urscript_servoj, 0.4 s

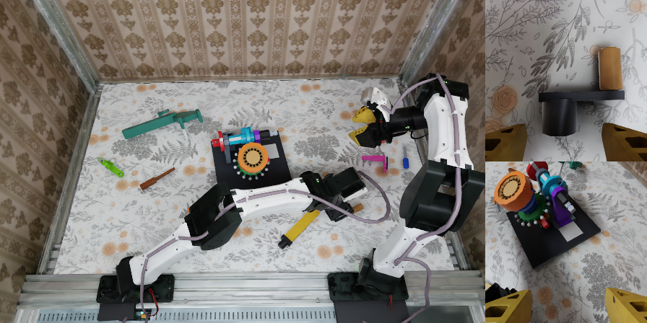R joints -20 102 96 -84 -55 -86, 351 -273 244, 24 78 -58, 94 -34 -6, 50. L joints -72 144 124 -39 -8 -1, 233 -255 43, 30 -43 -85, -90 -43 -9, 51. Camera -161 0 965, 50 2 -87, 0 -100 -2
servoj([-0.3491, 1.7768, 1.6733, -1.4650, -0.9629, -1.5030]) # right
rq_move(117) # right
servoj([-1.2654, 2.5159, 2.1648, -0.6757, -0.1387, -0.0229]) # left
rq_move(115) # left

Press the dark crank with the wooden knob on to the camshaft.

rq_move(119) # right
servoj([-1.2617, 2.5694, 2.1842, -0.6610, -0.1519, -0.0112]) # left
rq_move(118) # left
